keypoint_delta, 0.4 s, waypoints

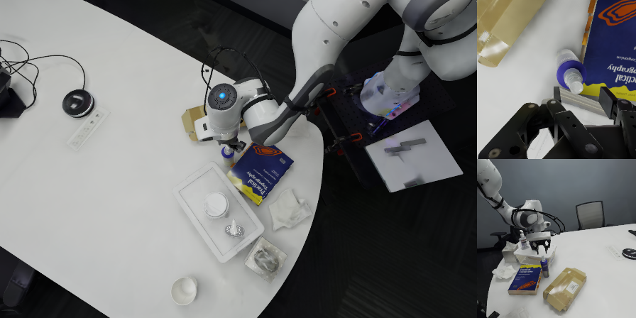R -37 886 307, 0 100 0, 86 0 -51, 50. Camera 1096, 0 96 28, 100 0 0

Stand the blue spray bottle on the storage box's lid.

R502524502500500500500500500
